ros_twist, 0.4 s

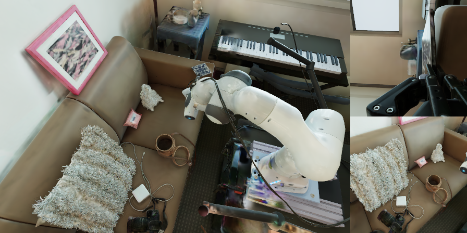R 485 -563 237, 7 -100 4, -2 -4 -100, 8. Camera 376 363 1199, 15 -50 -85, -96 -29 0

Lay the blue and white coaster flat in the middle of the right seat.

twist: {linear: {x: 0.000, y: 0.002, z: 0.000}, angular: {x: 0.01, y: 0.01, z: -0.01}}
gripper: {position: 0.000}
